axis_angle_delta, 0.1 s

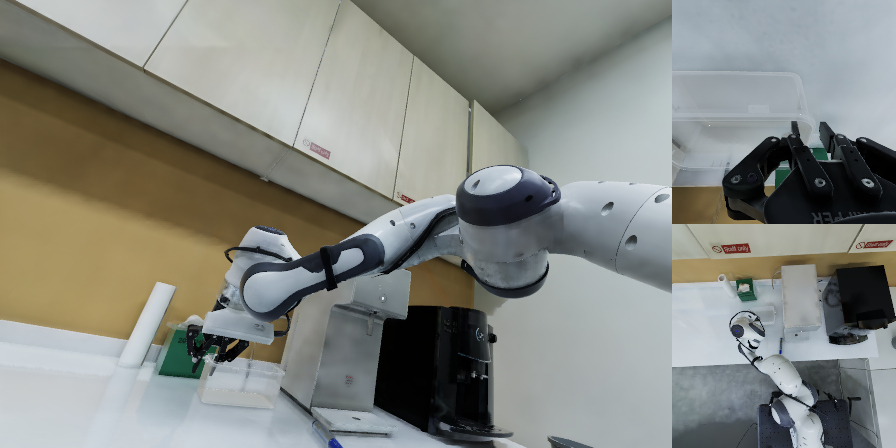R 805 333 56, 49 2 -87, -2 100 1, 32. Camera 79 459 182, 83 -42 37, -51 -83 21

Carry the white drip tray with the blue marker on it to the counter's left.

position: -0.4 -0.3 1.6; rotation: -0.35 0.84 0.41 1.3; gripper: 4.4
